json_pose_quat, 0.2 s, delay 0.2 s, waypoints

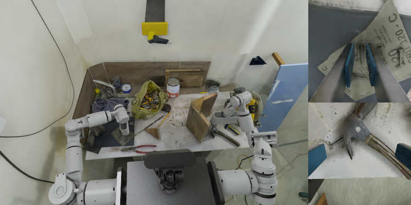R 403 -423 92, -2 1 -100, -2 -100 0, 94. L 460 232 28, 0 -2 -100, -100 -10 0, 15. Camera -103 48 1203, 56 -2 -83, -7 -100 -2
{"right": {"position": [0.403, -0.423, 0.092], "rotation": [0.002, -1.000, 0.008, 0.011], "gripper": 0.094}, "left": {"position": [0.460, 0.232, 0.028], "rotation": [0.005, 0.740, -0.672, 0.007], "gripper": 0.015}}

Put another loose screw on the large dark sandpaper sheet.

{"left": {"position": [0.459, 0.222, 0.058], "rotation": [0.004, 0.740, -0.672, 0.007], "gripper": 0.025}}
